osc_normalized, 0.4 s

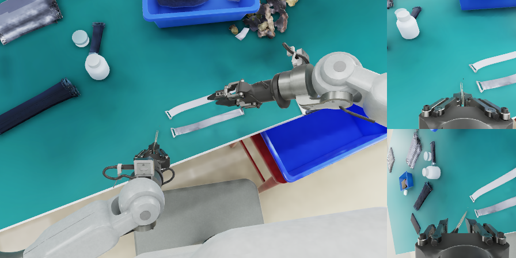R 415 -80 207, 20 74 -64, -17 -62 -77, 36. L 358 95 72, 64 -8 -77, -12 -99 0, 6. Camera 121 21 1040, 26 -4 -96, -15 -99 0

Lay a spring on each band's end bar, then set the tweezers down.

[0.000, 0.000, 0.000, 0.000, 0.000, 0.000, 0.20, 0.007, 0.000, -0.007, 0.000, 0.000, 0.000, 0.92]
